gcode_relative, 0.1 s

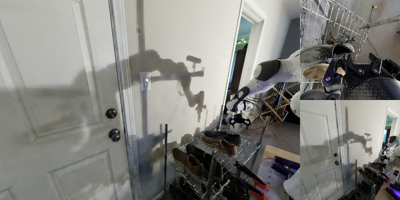R 305 -608 -64, -24 -8 -97, -93 -25 25, 88. Camera 142 553 476, 79 -55 -26, -57 -82 -4

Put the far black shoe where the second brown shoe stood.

G91 G1 X-0.3 Y0.1 Z0.4
